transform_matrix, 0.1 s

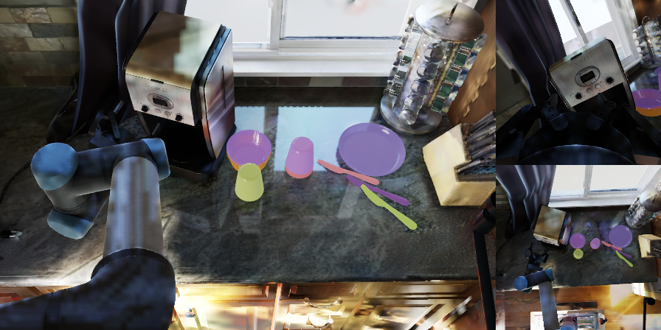R 578 156 254, 95 -30 0, -27 -84 -47, 85. Camera -85 -101 997, 58 1 -81, 2 -100 0
matrix: -0.140 -0.268 0.953 0.578 -0.452 -0.840 -0.302 0.156 0.881 -0.473 -0.003 0.254; gripper: 0.085

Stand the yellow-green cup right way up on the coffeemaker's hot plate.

matrix: -0.094 -0.367 0.925 0.559 -0.290 -0.879 -0.378 0.069 0.952 -0.304 -0.024 0.196
